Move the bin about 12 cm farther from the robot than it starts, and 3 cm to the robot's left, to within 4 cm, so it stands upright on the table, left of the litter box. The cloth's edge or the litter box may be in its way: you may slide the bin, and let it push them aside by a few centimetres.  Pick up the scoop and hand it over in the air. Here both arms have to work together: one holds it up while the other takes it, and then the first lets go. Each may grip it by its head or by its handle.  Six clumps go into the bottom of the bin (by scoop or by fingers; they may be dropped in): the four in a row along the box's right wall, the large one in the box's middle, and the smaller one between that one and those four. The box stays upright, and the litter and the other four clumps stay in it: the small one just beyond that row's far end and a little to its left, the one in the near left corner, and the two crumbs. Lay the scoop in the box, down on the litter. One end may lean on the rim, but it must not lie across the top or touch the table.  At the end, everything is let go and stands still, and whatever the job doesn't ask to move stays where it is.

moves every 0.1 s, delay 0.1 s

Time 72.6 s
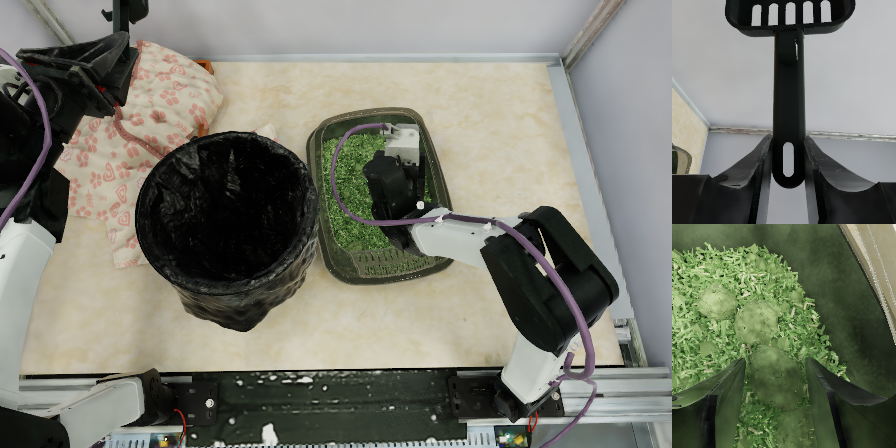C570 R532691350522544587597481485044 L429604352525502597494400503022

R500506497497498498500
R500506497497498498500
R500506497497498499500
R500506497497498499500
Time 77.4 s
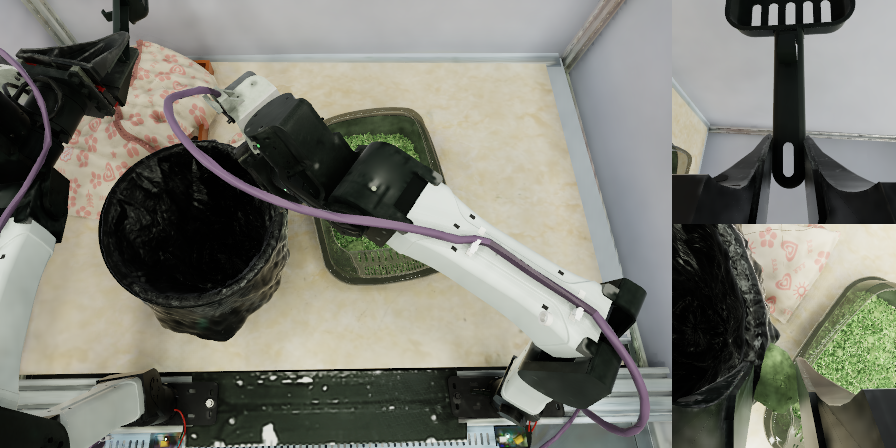C570 R472631316450564558571492570029 L429604352525502597494400503022

R441447499512502522490
R455444503511503522490
R467441505511504523520
R473440505511504523520
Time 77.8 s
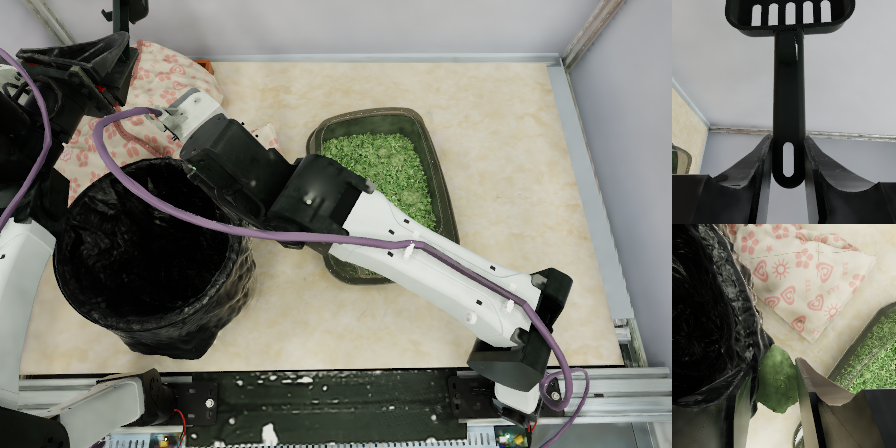C570 R459634313448564557569492572029 L429604352525502597494400503022

R476441505511503522519
R476441504511502522500
R476441504512502522500
R476442504512502522500
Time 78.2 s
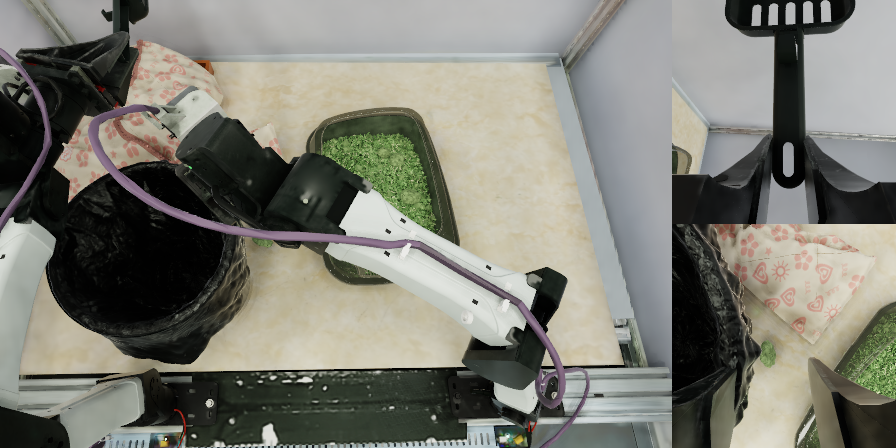C570 R459633313449564558570492571047 L429604352525502597494400503022

R476444505511502522500
R478447506510501521500
R482454508509501519500
R487465509508501515500
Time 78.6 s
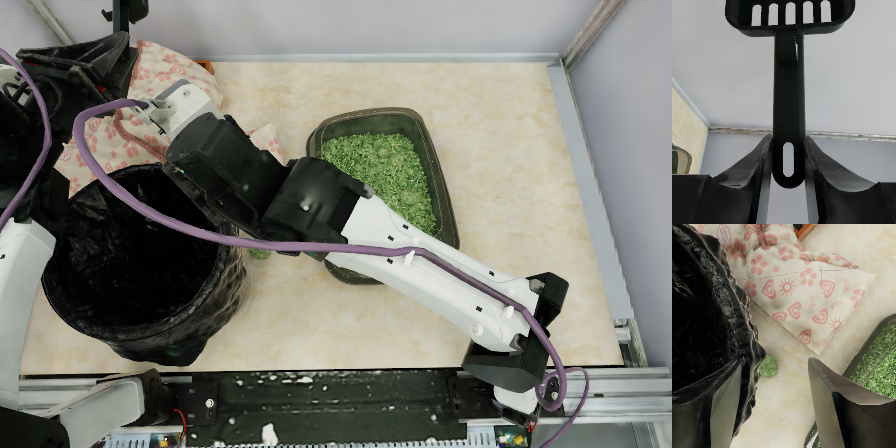C570 R456627312445557560571495570047 L429604352525502597494400503022

R490473507506501512500
R493479506505501509500
R496487505503501505500
R497496504502500502500
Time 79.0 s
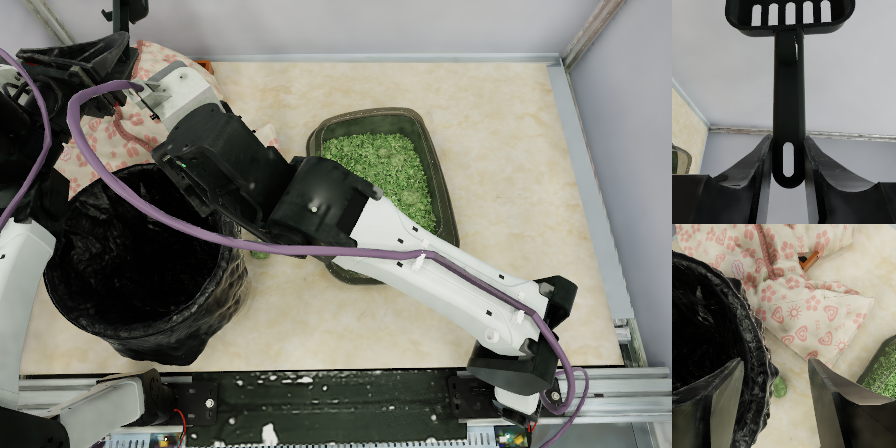C570 R453620313439548563572499570047 L429604352525502597494400503022

R499502503
R500503503
R501505502
R501506502
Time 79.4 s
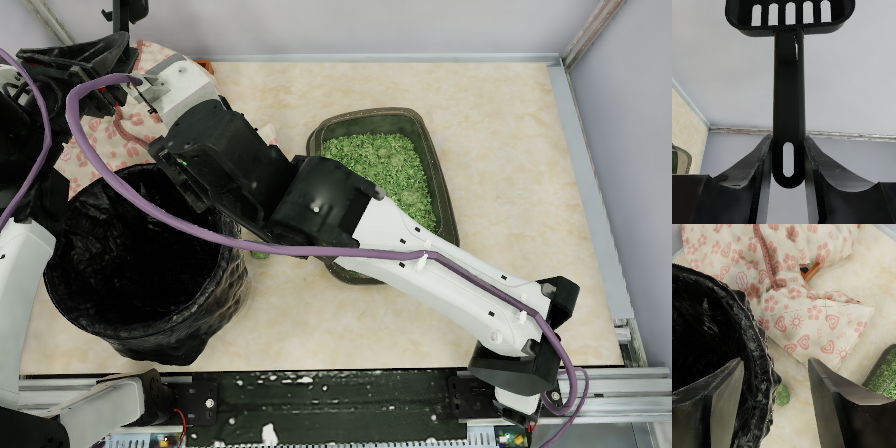C570 R452618314438546564572500569047 L429604352525502597494400503022

R501506502
R501506502
R501506501
R501506501
R501506501
R507505505497499501495
R514505509494497504495
R529511517488493512495
R542506525484490522500
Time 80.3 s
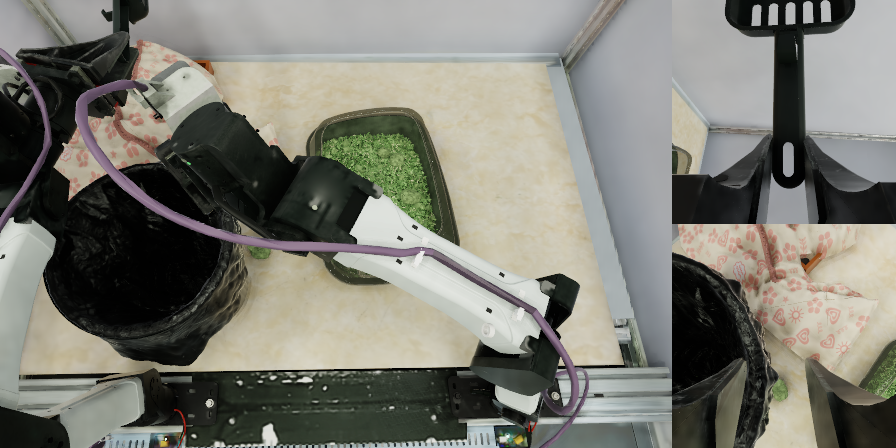C570 R454623315439550561571501571043 L429604352525502597494400503022

R535519515486491524500
R516530502491491525500
R492548486496490520500
R479562478497489517500
